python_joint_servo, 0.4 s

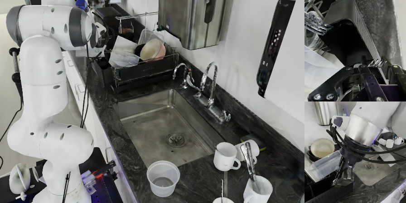R joints 51 14 13 -116 -7 155 3, 301 631 185, 20 40 -90, -91 42 -1, 25. Camera 34 -601 809, 36 72 -59, 90 -44 1
arm.servo_j([0.895, 0.239, 0.234, -2.018, -0.131, 2.706, 0.046])
arm.gripper.move(0.025)

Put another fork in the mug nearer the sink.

arm.servo_j([0.885, 0.169, 0.249, -2.040, -0.102, 2.659, 0.031])
arm.gripper.move(0.000)
